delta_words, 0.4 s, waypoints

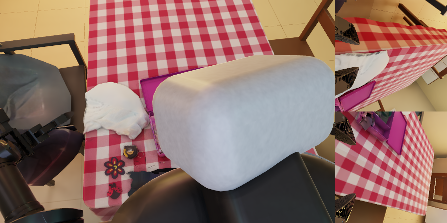R 469 660 362, -45 57 68, 84 1 55, 92. L -368 814 415, 51 40 76, 67 -74 -6, 46. Camera 861, 0 88 47, 100 0 0

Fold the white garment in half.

L right 20 down 4 away 12 tipnear 2 cw 2 tipleft 6 close 12
